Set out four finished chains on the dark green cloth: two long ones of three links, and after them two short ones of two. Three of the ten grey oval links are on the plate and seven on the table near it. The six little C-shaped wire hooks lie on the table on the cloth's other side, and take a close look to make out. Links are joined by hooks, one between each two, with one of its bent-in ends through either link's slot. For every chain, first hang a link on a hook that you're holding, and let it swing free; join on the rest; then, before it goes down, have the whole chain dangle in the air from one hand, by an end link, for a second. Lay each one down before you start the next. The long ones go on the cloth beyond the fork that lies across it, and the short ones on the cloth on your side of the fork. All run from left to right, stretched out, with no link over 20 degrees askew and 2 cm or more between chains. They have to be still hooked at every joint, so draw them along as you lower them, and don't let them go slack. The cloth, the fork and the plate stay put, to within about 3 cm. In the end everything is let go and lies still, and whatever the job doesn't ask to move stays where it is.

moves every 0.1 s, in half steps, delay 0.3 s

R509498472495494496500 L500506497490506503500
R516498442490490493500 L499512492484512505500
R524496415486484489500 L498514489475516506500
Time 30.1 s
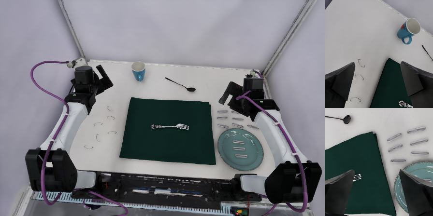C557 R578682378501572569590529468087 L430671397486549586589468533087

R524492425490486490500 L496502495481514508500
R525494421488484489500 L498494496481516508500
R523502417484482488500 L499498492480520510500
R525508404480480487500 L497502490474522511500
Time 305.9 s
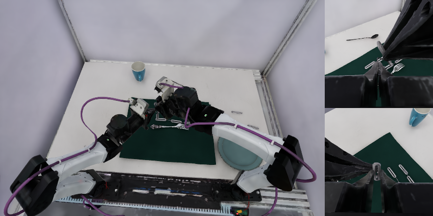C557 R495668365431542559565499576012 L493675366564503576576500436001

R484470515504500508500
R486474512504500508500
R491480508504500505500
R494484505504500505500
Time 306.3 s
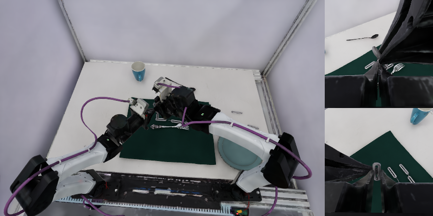C557 R493669366432543559565499576012 L493675366564503576577500436001

R494484505504500505500
R494484505504500505500
R494484505504500505500
R494486505504500505500
R495488504
R495490504
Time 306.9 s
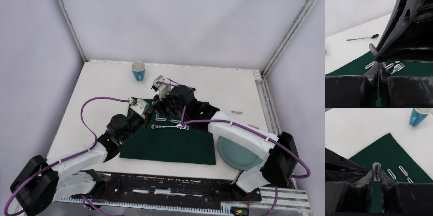C557 R493668367432542559565499576012 L493675366564503577577500436001

R496490502
R496490502
R496492502
R496492502
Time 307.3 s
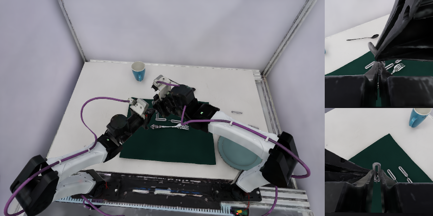C557 R493667367431542560565499576012 L493675366564503577577500436001

R497494500
R497496500
R497496500
hold
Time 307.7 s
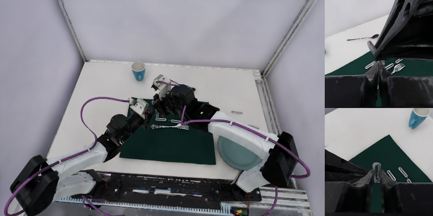C557 R492667367431541560565499576012 L493675366564503577577500436001

hold
R511494488
R522492481
R529488475
R536490469
R540500467
R533508473495500496500 L492506504
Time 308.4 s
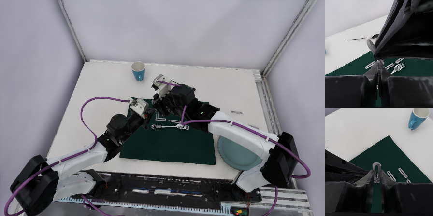C557 R492665367430539560565499576012 L493674366564503576577500436001

R528512479495500494500 L487510508496492502500
R524514481495502494500 L487512508496492502500
R521516486495502494500 L488512509495492504500
R517518488495502494500 L488512509496492502500
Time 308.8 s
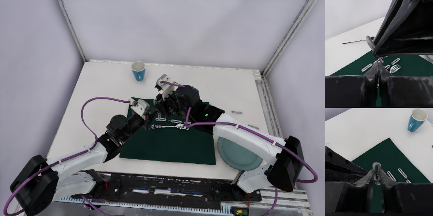C557 R494663365429537560565499576012 L496673364568500573573500432001

R514518491495500494500 L488512509496492502500
R512520494495500494500 L488512509495492504500
R508522496495502494500 L490512507498494503500
R506522499495502494500 L492512504498496503500
R506524499495502494500 L506494495
R507526498493502492500 L513488492505508496500
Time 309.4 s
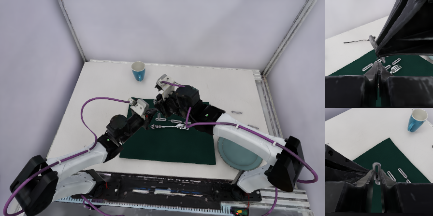C557 R494663365429537560565499576012 L493675366564504577577499436001

R508524496493502492500 L514486491505508496500
R511522496493502492500 L514486491505508496500
R511520496493502492500 L510486493505508496500
R511520496493502492500 L509488494505506496500
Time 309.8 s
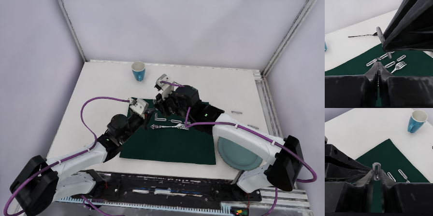C557 R493663365429536561565499576012 L492676366562505578578499438001

R511520496493502492500 L508490496504506498500
R509520494493500492500 L505494496
R509518494495500494500
R508514496495500496500
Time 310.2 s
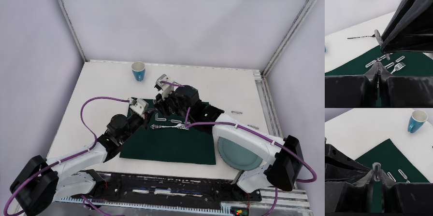C557 R494663365429536560565499576012 L493675366563504577577499437001

R504508498
R503504500
hold
hold
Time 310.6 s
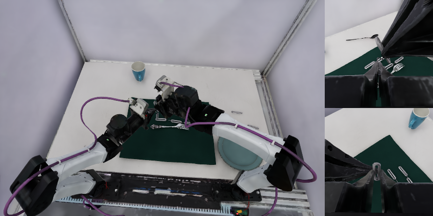C557 R494665365430540560565499576012 L493674366565503576576500435001

hold
R501502498
R501506498 L498500499
R501508498
R501510498
R503514500
R503514500
R498508503
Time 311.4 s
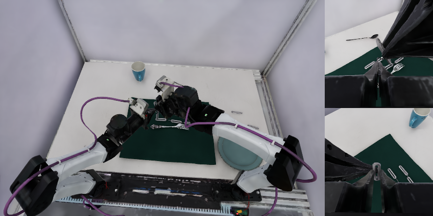C557 R494666364430540559565500576012 L493674366565503576576500435001

R491498508
R489492512
R484490515
R481484518
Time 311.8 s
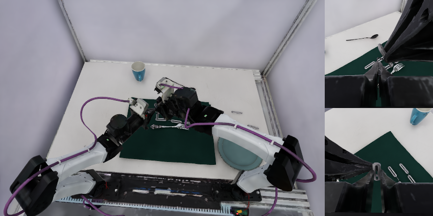C557 R495668364431542559565500576012 L493674366565502576576500435001

R481478518506502505500
R485476514506502505500
R490478510506500505500
R491480508505500506500
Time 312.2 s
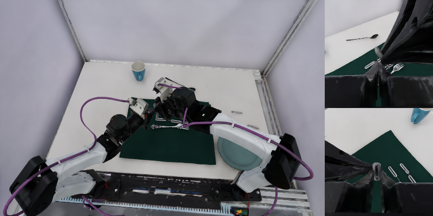C557 R494669365431543558565500576012 L493674366565503576576500435001

R493482510504500505500
R491482508505500504500
R491482508505500504500
R494486505
R498494503
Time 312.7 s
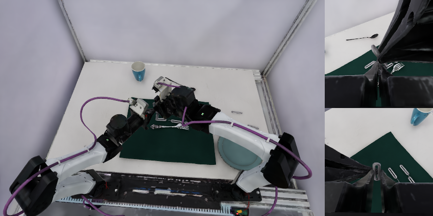C557 R493668366431543559565500576012 L493674366565503576576500435001

R499496502
R499496502
R499496502
hold
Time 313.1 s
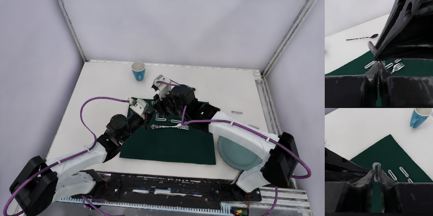C557 R492667366431541559565500576012 L493674366565503576576500435001

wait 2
R498494503
R496490505
R494484505
R494488505
R497496500
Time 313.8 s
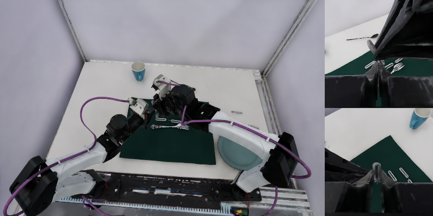C557 R492665367430540559565499576012 L493674366564503577577500436001

hold
R504502498
R503502500
R503502500
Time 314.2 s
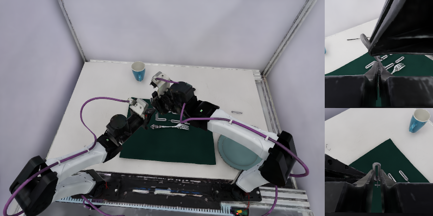C557 R490664368430539559564500576012 L493674366564503577577500436001

R504502498
R504502498
hold
hold
hold
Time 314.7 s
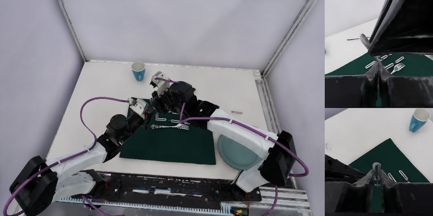C557 R490664368430540559564500576012 L493674366564503577577500436001

hold
L500502500500500500510
L500502500500500500510
L500500500500500500508
L498500503
L495500504
L495500504
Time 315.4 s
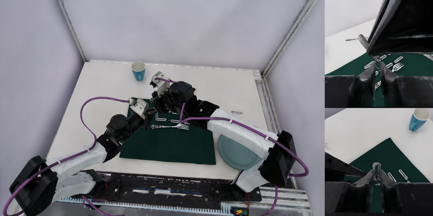C557 R491664368430540559565499576012 L494674365565503576576500435010

L488500493
L479500484
L472502477
L469504471
L468514473486486499500
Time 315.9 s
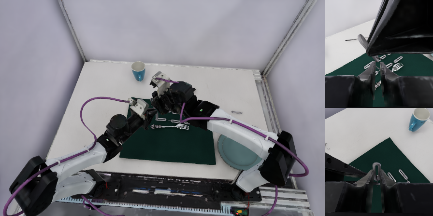C557 R491664368431540559565499576012 L493674365565502576576500435010

L467522475471476498500
L461530478458468496500
L452536484451462495500
L442530491449456494500
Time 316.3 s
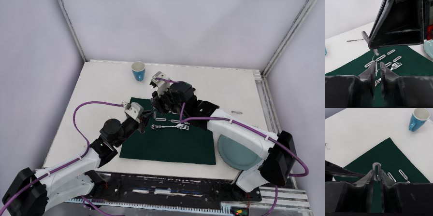C557 R491664368431540559565499576012 L489672359564501577577497436010

L437522490450454493500
L434524488450454493500
L428530486450456493500
L424536485452456494500
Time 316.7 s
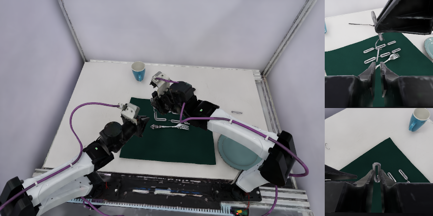C557 R491664368431540559565499576012 L484675356553516583585483450010

L419538484452456494500
R504502498495494486500 L414538485452454494505
R505506496489488472500 L410536487452454494505
R520508490483482460500 L408536486453454492505
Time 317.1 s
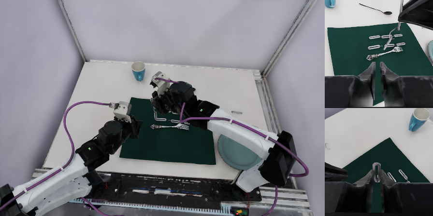C557 R491664368430540560565499576012 L476679353540533586590470469010

R532520487479478452500 L410538482453456492500
R561554476473478442500 L417540477452462491500
R581574466470478437500 L421542475453464489500
R591580459470478440500 L427538474456468489500
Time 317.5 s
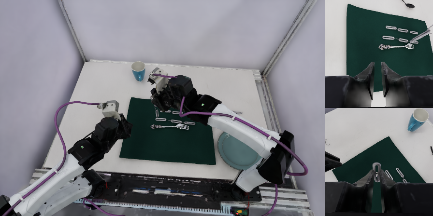C557 R492658367432548555560494580012 L463685352522550584593464498014

R594576456471478443500 L435538473457472490500
R581566463475480453500 L452528477464480491500
R578560464477482458500 L460524480467482490500
R578560464479482462500 L460524483469484491500
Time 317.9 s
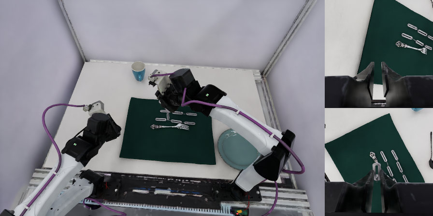C557 R502663364442567546552488585012 L451690350510563577590461521015

R581558463481482463500 L456524485469482491500
R585564461481482463500 L455520486470482493500
R588570456481484463500 L458520486472484494500
R589572455479484464500 L460520487472486494500
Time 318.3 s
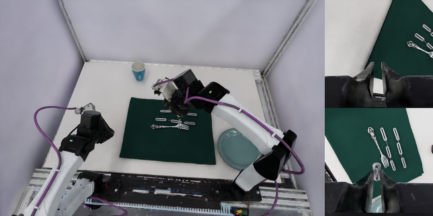C557 R513670360454581536543485589012 L443695348504574567584461538015

R569556465482488471500 L471512488478492496500
R567556468483488472500 L470510490478490496505
R569560469483488470500 L469510491478490496505
R579574462481486466500 L459516491474486495500
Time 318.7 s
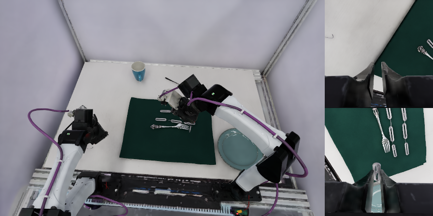C557 R526679354466590526533485593012 L435701346499584554576466555015

R567558471485490471500 L466514489478488496500
R567560471484490468500 L468514489478488496500
R567560471485488466500 L467514487476488495500
R574570466483488462500 L460518490474484495500
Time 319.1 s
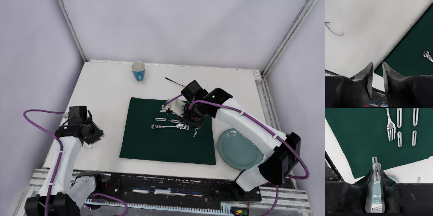C557 R534687350476595519525487596012 L430704346498590544570470564019

R581576463480486457500 L451526488468480493500
R582576464479484452500 L450530487463478492500
R565558471482488461500 L463520489472482494500
R555554474478486456500 L464522488469482494500
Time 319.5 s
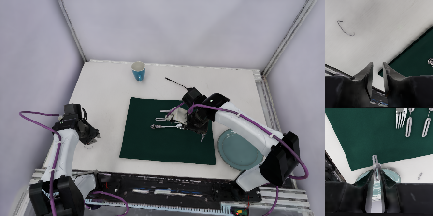C557 R542695347488598514518489598012 L424708345497594534563476573019

R547550475475484451500 L461522485466478495500
R538544476477488458500 L452528487459470491500
R531530476481492466500 L450534483454466491500
R524512481488496479500 L458536479464474495506
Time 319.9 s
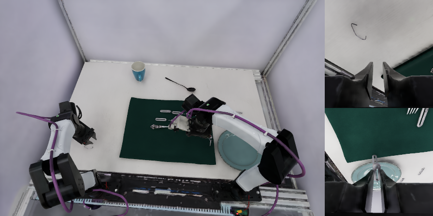C557 R548700346501600510511490599012 L420712345498597522556483581019

R523506482489498484500 L466532479474484498506
R520506483488498486500 L473526479483490502500
R519508482488498486500 L474522485488494503500
R516508482488500489500 L477522488489496504500
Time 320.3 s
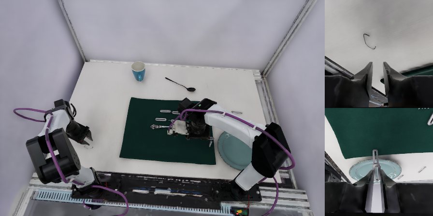C557 R550704345511599506506493600012 L413718344502600506544494590022

R511506488492500491500 L481522486489496502500
R506504492495500496500 L482522484489498502500
R502500497 L483522480489498502500
L484524478489500502500
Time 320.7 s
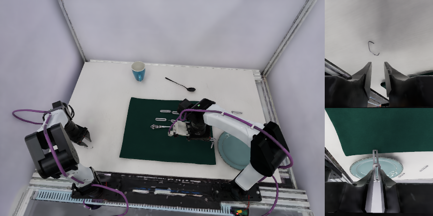C557 R551705344515599503505496600012 L411721345502600504541496591024

L488522476487500500500
L494518475487502500500
L497514475487502500500
L497510475487502500500
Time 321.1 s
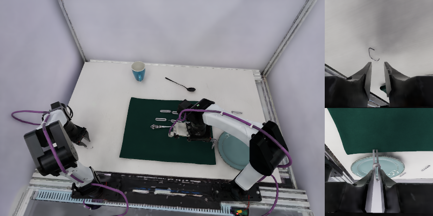C557 R552705343517599501505498600012 L409723345501600504539496592024

L498510473487500500500
L499510472487500500500
L499508474487500500500
L501504478488500499500
